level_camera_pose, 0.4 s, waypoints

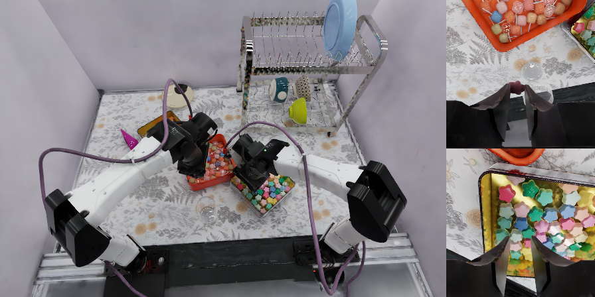R 99 765 313, -18 97 17, 66 -1 75, 28. L -88 657 309, 8 95 29, 99 -3 -17, 19. Camera 831, -1 86 52, 100 1 0
R525691328482597517566499575028 L478664327508595529599497483019

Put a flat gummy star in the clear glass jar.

R525692328483597516567500574028 L483666313504596529599500486008
